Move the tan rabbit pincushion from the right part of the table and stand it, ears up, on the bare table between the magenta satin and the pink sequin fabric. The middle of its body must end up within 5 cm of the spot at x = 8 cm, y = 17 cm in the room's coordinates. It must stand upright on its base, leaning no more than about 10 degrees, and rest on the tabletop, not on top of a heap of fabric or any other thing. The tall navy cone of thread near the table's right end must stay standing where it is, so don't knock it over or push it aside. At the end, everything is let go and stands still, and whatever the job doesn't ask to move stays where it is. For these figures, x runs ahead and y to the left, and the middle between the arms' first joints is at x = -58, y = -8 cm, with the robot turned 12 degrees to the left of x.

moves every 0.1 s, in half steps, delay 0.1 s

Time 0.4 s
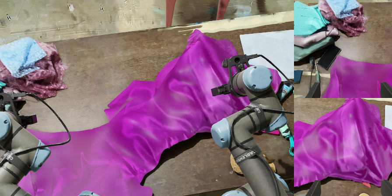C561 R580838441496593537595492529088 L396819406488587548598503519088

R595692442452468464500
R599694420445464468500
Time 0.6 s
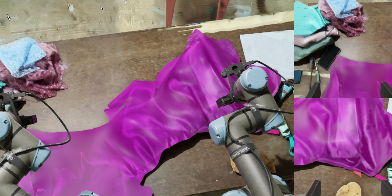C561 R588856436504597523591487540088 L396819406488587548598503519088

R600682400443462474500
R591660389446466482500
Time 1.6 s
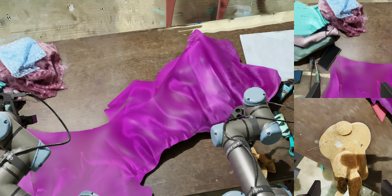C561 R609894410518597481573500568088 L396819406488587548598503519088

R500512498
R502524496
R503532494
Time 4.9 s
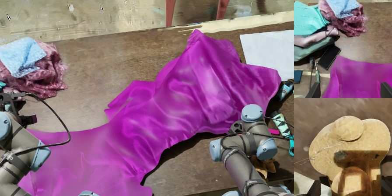C561 R612916405518597481574500567088 L396819406488587548598503519088

R500504498
hold
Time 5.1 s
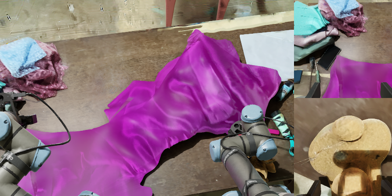C561 R612916405518596480574500567088 L396819406488587548598503519088

hold
hold
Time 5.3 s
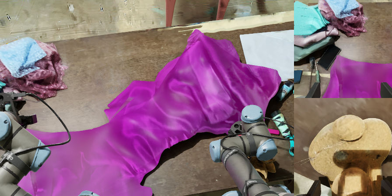C561 R612917405518596480574500567088 L396819406488587548598503519088

hold
R500500500500500500460
R500500500500500500460
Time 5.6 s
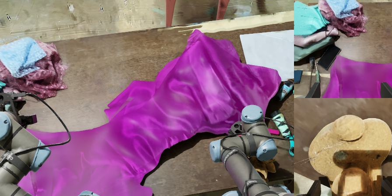C561 R612917405517596480574500567087 L396819406488587548598503519088

R500500500500500500460
R500500500500500500460
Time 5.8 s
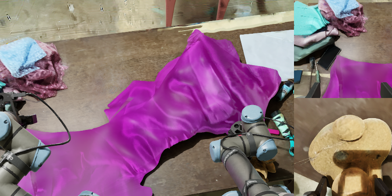C561 R612917405517596480574500567058 L396819406488587548598503519088

R500498500500500500460
R500498500500500500460
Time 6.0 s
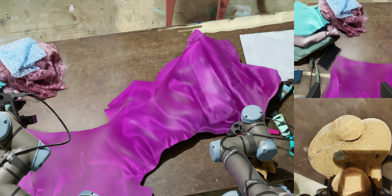C561 R612917405517597480574500567046 L396819406488587548598503519088

R500496500500500500460
R500496502500500500460
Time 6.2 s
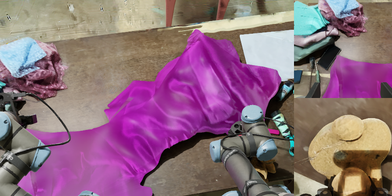C561 R612916404517596480574500567046 L396819406488587548598503519088

R500478502500500500460
R500460502
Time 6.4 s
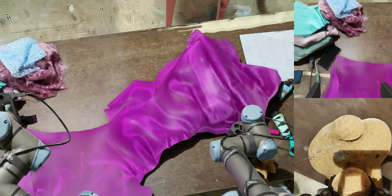C561 R612916404518596480574500567046 L396819406488587548598503519088

R498418504
R496392504
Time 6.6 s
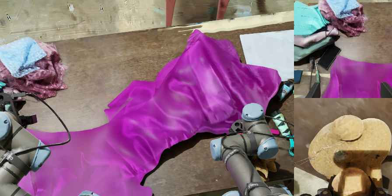C561 R612910405518596480574501567046 L396819406488587548598503519088

R483378510
R474384515
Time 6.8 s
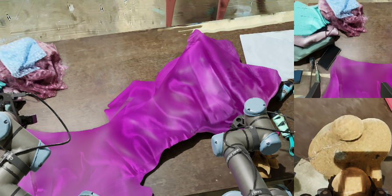C561 R611898405517596480574500567046 L396819406488587548598503519088

R479428512
R491470505
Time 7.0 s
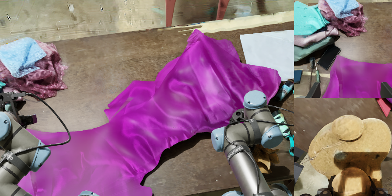C561 R608889407517597480574500567046 L396819406488587548598503519088

hold
hold
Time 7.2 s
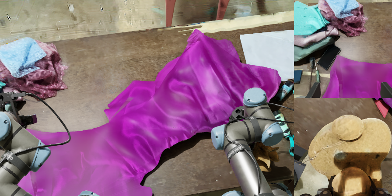C561 R608889407517597481574500567046 L396819406488587548598503519088

hold
R495496510502498500490
R484486532502490502490
R466470569502480502490
R446458607500470502490
